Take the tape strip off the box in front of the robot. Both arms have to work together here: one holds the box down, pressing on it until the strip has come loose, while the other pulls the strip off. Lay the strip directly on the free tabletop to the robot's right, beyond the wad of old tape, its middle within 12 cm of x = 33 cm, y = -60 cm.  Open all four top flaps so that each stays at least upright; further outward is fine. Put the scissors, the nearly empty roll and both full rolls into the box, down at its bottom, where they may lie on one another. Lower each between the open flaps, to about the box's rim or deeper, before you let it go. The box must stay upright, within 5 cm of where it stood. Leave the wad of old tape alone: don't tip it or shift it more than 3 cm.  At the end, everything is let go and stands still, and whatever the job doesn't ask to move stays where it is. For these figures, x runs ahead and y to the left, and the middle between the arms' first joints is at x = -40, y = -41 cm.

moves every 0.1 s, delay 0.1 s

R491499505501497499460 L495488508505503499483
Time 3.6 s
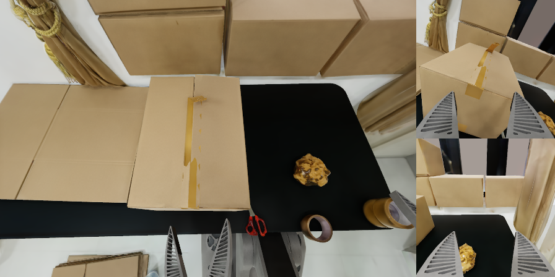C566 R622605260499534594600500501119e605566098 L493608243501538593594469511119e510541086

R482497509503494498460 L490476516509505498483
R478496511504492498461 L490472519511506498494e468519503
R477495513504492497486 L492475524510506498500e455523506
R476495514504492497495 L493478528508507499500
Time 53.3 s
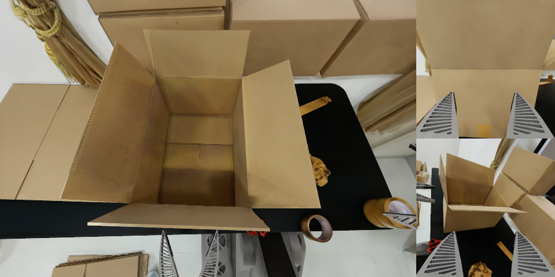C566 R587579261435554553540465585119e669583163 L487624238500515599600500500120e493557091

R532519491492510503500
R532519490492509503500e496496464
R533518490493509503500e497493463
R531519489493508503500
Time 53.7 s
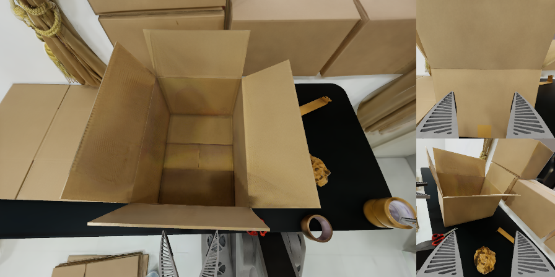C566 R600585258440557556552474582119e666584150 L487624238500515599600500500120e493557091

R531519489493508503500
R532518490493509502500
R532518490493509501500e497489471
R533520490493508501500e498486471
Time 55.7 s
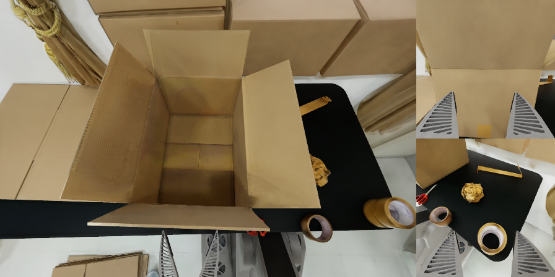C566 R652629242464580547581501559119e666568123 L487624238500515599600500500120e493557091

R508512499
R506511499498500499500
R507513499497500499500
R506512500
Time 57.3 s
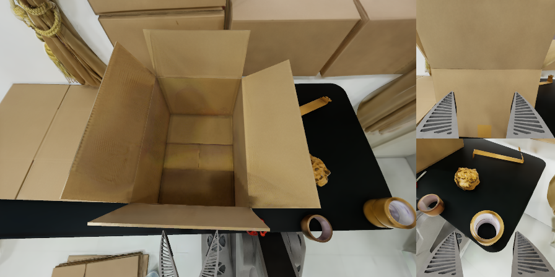C566 R657639242468584543581500559119e668568126 L487624238500515599600500500120e493557091

hold
R501512502
R501523505
R497524511
R493522515
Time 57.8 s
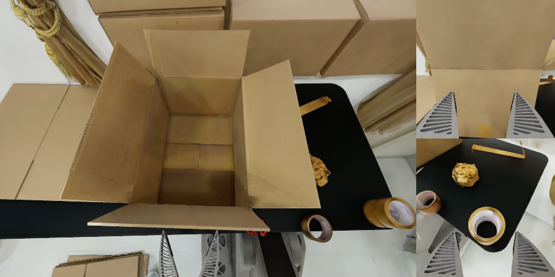C566 R657647243468585542581501558119e668570128 L487624238500515599600500500120e493557091

R492522517
R492522517
R495514513
R497507510
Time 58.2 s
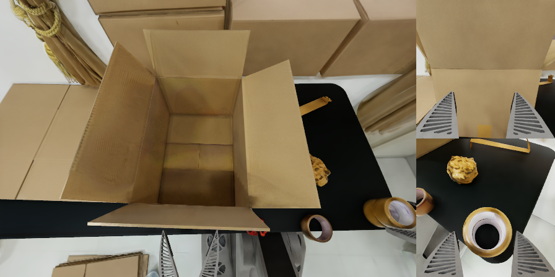C566 R653656248468585543581501558119e668573132 L487624238500515599600500500120e493557091

R498502506501499500494
R499499503500499500494
R500499502500499500488
R499499501500500500488
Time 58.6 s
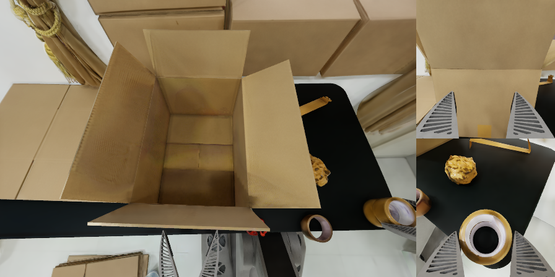C566 R653657249468585543581500559110e668574133 L487624238500515599600500500120e493557091

R499500500500500500488
R499500500500500501494
R499500500500500501494
R499491500500500500494
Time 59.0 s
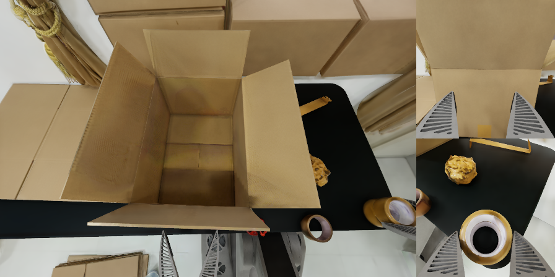C566 R653657249468585543581501559110e668574133 L487624238500515599600500500120e493557091

R499482500500500500504
R499473497
R500470494
R501466492
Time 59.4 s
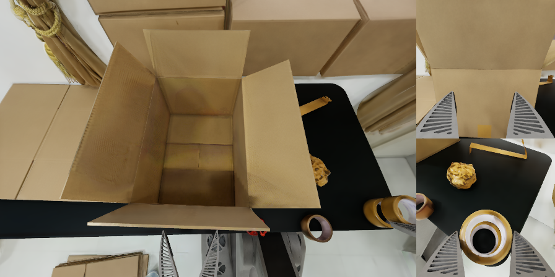C566 R654647249469585543581500559110e669572133 L487624238500515599600500500120e493557091

R501463491
R499479493
R497496495
R497500497
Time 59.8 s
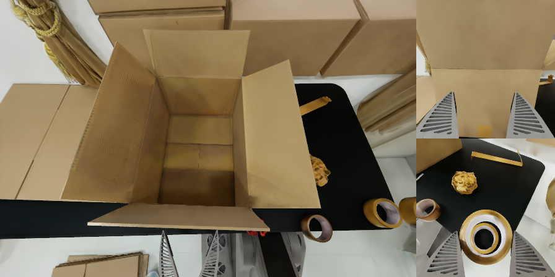C566 R655638248469585543581500559110e671569132 L487624238500515599600500500120e493557091

R497500498
R498500498
R498500498
R498500499
hold
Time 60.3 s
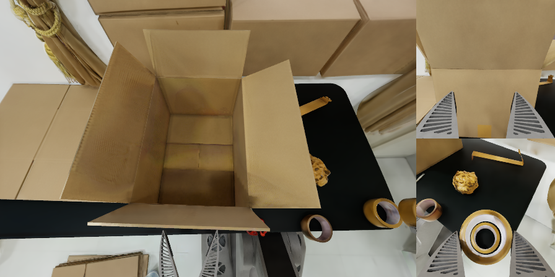C566 R655638247468585543581501559110e671569132 L487624238500515599600500500120e493557091

hold
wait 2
R482485507504497503500
R464470514508494506500
R456462519511493507500
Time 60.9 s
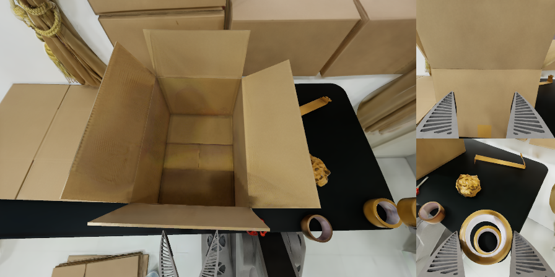C566 R648633249463581545578502562110e670570132 L487624238500515599600500500120e493557091

R456461520511493507500
R456461520510493508500
R457460520510493508500
R456461519510492507500
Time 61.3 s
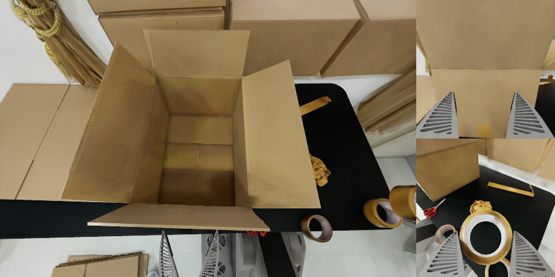C566 R632620255451572550573501568110e668574134 L487624238500515599600500500120e493557091

R454461518509492507500
R455461519509492507500
R456461519509492507500
R456461518508492507500
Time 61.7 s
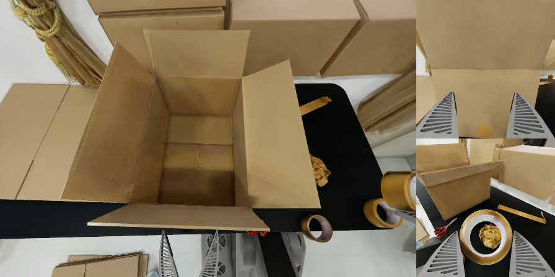C566 R614605261438560552565501576110e668578141 L487624238500515599600500500120e493557091

R456460518508492507500
R456461518508492507500
R456461518507492507500
R456461518507492506500
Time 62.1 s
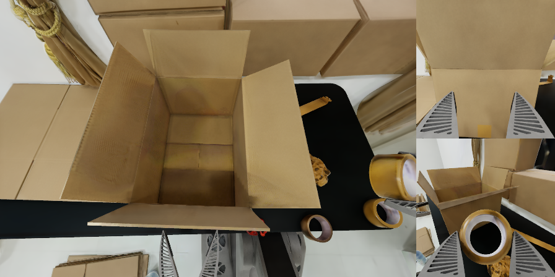C566 R592589267425545548554501584109e669582155 L487624238500515599600500500120e493557091

R457461518507492505500
R458463516506491505500
R460465516505491504500
R465469516505493503500
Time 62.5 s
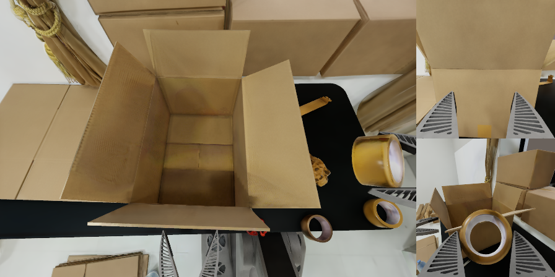C566 R573576271416537539542501591109e670582172 L487624238500515599600500500120e493557091

R471473514505494502500
R472477512504494501500
R471477512503494501500
R471478512503494500500
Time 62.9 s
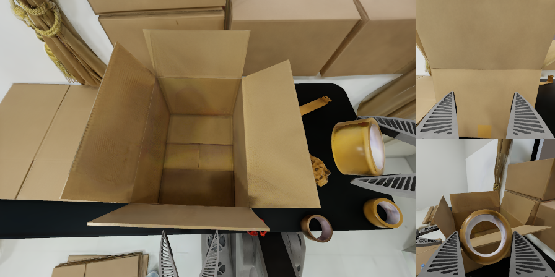C566 R560569274411534532533500594109e669579188 L487624238500515599600500500120e493557091

R471480513503494500500
R470483513503494500500
R469484513503494499500
R469487513503494498500
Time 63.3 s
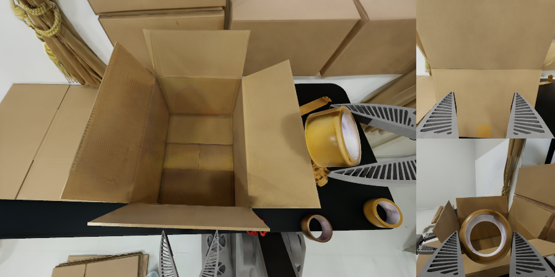C566 R547566277409534523524499597109e665577203 L487624238500515599600500500120e493557091

R469488512502494498500
R468494511501493497500
R467497510502493496500
R468501509502494495500
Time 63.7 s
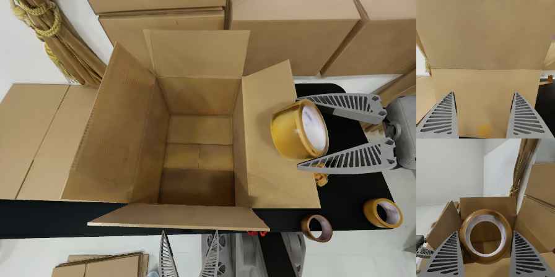C566 R534566280409538513514498599109e656574218 L487624238500515599600500500120e493557091

R469506507501494495500
R471511506500494494500
R472514506500494493500
R474516505501494492500
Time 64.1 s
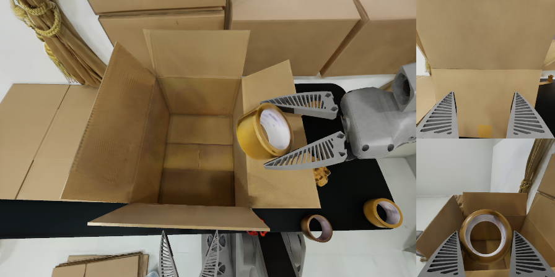C566 R521573281412547504504498600109e646570228 L487624238500515599600500500120e493557091

R476519504501494492500
R479521503501495492500
R480523502501496492500
R481525501501496492500
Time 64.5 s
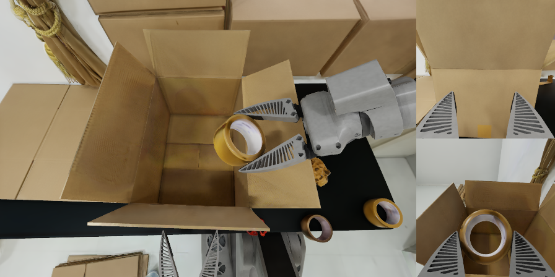C566 R513583281418557498496498600109e636566235 L487624238500515599600500500120e493557091

R483527500500495491500
R484527500501496491500
R484526501502496492500
R486528499501496491500
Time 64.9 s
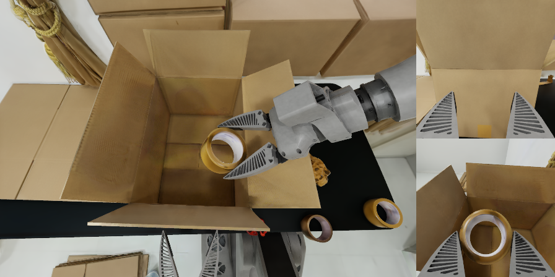C566 R506596279426567493490500600109e628564239 L487624238500515599600500500120e493557091

R487528499501496491500
R487528499502497491500
R488530498502497491500
R490528498501497492500
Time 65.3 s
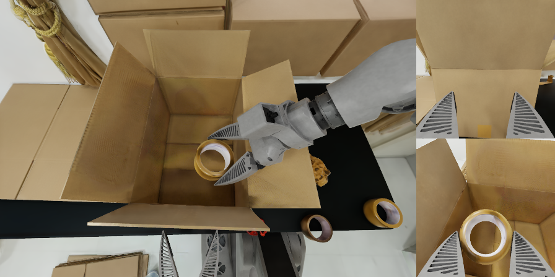C566 R502609278436576490485500599109e619562241 L487624238500515599600500500120e493557091

R492523499501498494500
R493518500502498495500
R496510501502498497500
R497507502501499497500
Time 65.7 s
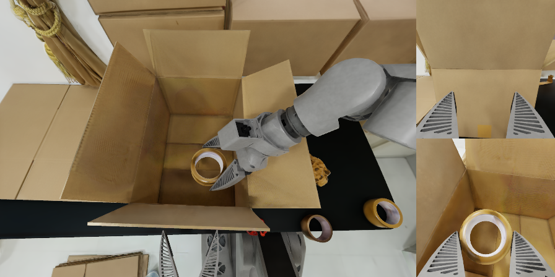C566 R499617276442581489483501599109e613561241 L487624238500515599600500500120e493557091

R498510502501499497500
R497510501502499497500
R498508501502499498500
R499506502501499498500
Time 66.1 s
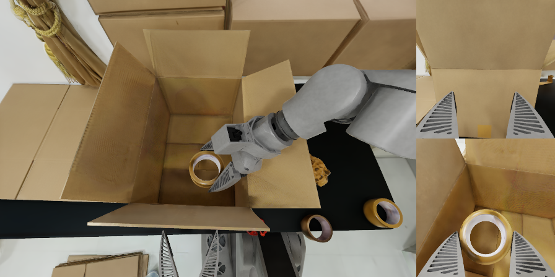C566 R498621275445583489482501598109e610561241 L487624238500515599600500500120e493557091

R500506504
R499505503501499498500
R499505502
R499505502502499498500
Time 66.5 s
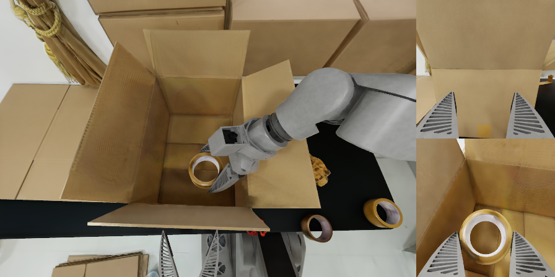C566 R498623275447584488481502598109e608561241 L487624238500515599600500500120e493557091

R500504503
R500501503501500499514
R501500504501500500512
R501500504501500500509
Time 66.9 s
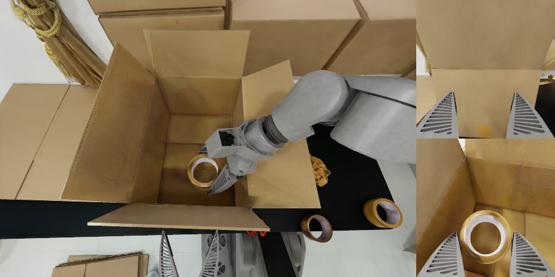C566 R497624275448585488481502598118e607561241 L487624238500515599600500500120e493557091

R501500503
R501500503
R501500502
hold
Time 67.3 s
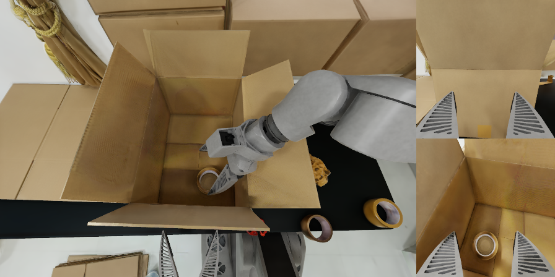C566 R498624276448585489481501598119e609561241 L487624238500515599600500500120e493557091

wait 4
R514481504500503504500
R528462507499506508500
R538459508498509510500
R541461506498509510500
